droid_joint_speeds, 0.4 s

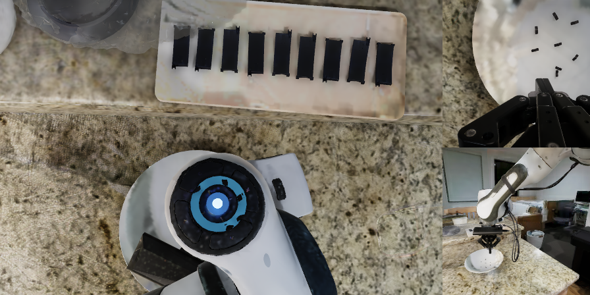R joints 7 21 15 -115 -9 136 55, 560 222 58, 0 -2 -100, 44 90 -2, 2. Camera 554 222 803, 12 1 -99, 3 -100 -1

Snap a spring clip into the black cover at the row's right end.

[-0.24, 0.05, -0.07, 0.58, 0.06, -0.51, -0.77, 1.00]
